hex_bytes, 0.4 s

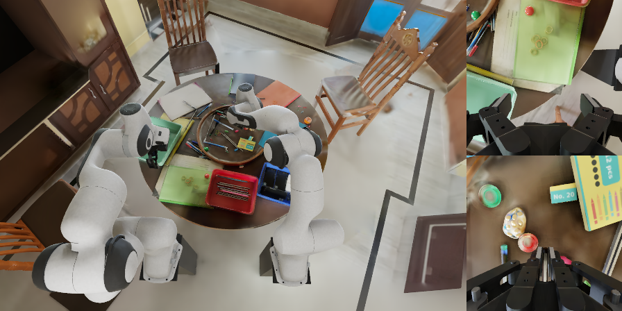R 63 1190 886, 0 100 3, -61 2 -79, 7. L -327 948 528, 2 100 -1, -1 -1 -100, 85. Camera 1257, 1 87 50, 100 -1 0

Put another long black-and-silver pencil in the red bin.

80080180980C7FC811FFF800800800800800800004
